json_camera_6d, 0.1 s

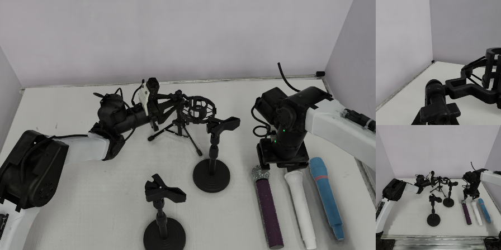R 223 110 837, 0 60 80, -100 4 -2, 62. L -36 -67 941, 90 -38 23, 44 71 -55, 22. Camera 861, 0 -63 -78
{"right": {"position": [0.223, 0.110, 0.837], "rotation": [0.048, 0.801, -0.597, -0.999, 0.042, -0.025], "gripper": 0.062}, "left": {"position": [-0.036, -0.067, 0.941], "rotation": [-0.044, -0.595, -0.802, 0.439, 0.710, -0.551], "gripper": 0.022}}

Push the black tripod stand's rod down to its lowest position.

{"right": {"position": [0.223, 0.110, 0.837], "rotation": [0.049, 0.801, -0.597, -0.999, 0.041, -0.026], "gripper": 0.063}, "left": {"position": [-0.036, -0.038, 0.972], "rotation": [-0.022, -0.634, -0.773, 0.439, 0.689, -0.577], "gripper": 0.000}}
